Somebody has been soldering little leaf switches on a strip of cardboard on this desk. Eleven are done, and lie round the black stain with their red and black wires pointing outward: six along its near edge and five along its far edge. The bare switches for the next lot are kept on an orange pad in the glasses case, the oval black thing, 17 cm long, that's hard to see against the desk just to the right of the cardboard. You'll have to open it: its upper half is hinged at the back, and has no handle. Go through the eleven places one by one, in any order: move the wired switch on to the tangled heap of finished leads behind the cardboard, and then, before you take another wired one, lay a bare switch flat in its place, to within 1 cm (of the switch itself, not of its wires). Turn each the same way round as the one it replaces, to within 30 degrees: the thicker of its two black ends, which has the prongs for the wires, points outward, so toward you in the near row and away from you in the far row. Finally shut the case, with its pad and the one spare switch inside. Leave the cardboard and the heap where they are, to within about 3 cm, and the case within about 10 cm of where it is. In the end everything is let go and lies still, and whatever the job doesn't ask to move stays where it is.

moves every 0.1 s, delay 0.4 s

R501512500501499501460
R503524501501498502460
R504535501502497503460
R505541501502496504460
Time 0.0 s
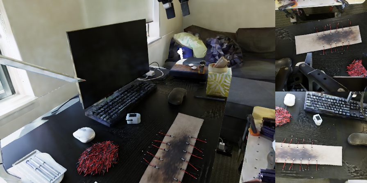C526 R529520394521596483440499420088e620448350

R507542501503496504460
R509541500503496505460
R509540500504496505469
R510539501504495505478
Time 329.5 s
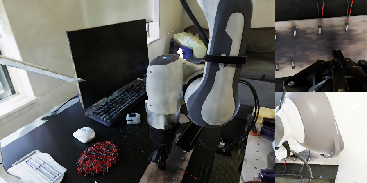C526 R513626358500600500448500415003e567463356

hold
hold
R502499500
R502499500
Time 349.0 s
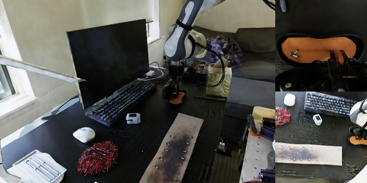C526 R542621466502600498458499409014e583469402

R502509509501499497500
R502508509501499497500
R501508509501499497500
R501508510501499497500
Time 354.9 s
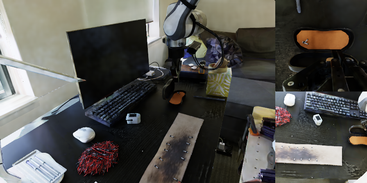C526 R542600468505600499458501409005e589460391

R450524396504504503495e483495468
R458524385504504504495e485494464
R469523378503505504495e488493461
R481521375502505504495e492493459
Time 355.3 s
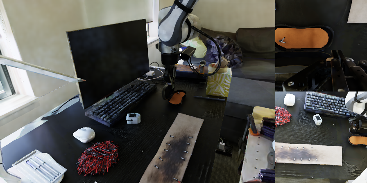C526 R530605449507600497457501410005e584459386

R493518377502505505495e496492459
R505515383502505505495e500492461
R516512393501505505495e503493463
R523509405501505505495e506493467
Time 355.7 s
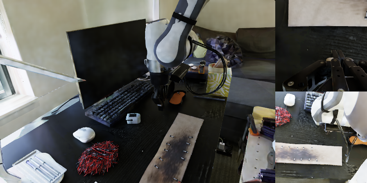C526 R518613412506600499454502411005e579458375

R526506419500505505495e508493471
R526503435500504505495e509494477
R522501452500504504495e509495483
R514499470500503504495e508496489
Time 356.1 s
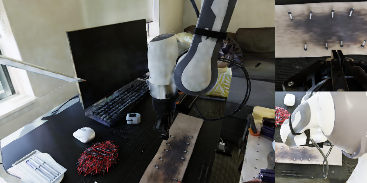C526 R521619376505600500451503413005e577457364

R506497486500502504495e506497495
R499497496499502504495
R496497501499502504495
R495497502499502503495
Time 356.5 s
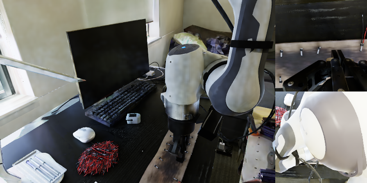C526 R529621358504600501449503414005e578456357

R495497501500501503495
R495497500500501503495
R496498499
R498498500
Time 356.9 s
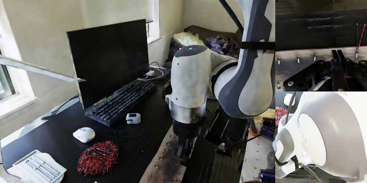C526 R530621357503600500448502415005e579456356

hold
hold
R500504500
R501508500
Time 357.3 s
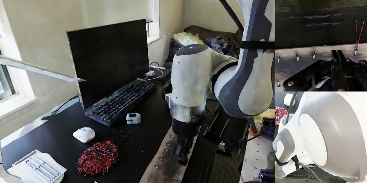C526 R529620357501600500447501415005e579455356

R501513500
R501517500
R500519500
R499520500
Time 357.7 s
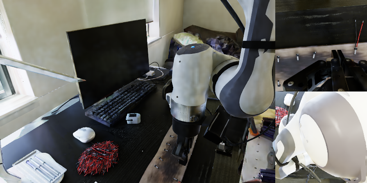C526 R529620357500600500447500415005e579455356

R498518500
R497516500
R496513500
R495512500
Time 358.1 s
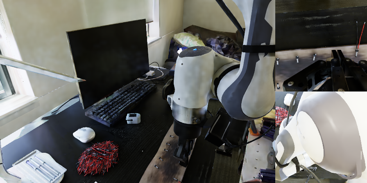C526 R530622357500600500447500415005e577457356

R494510500
R494509500
R494509500
R494509500
